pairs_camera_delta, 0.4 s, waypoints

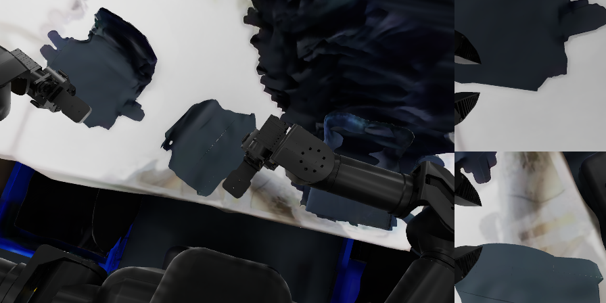R 86 13 925, 5 15 99, -80 -58 13, 49. L -440 -140 957, -15 8 99, -61 78 -16, 35. Camera 992, 0 -23 -97

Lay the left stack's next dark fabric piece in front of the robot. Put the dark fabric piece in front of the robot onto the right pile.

R: position x=-26 y=+11 z=+49 rotation rx=-0.3 ry=+1.1 rz=+2.8 grip=+1 | L: position x=-35 y=+7 z=+53 rotation rx=-1.0 ry=-0.7 rz=+3.0 grip=+1
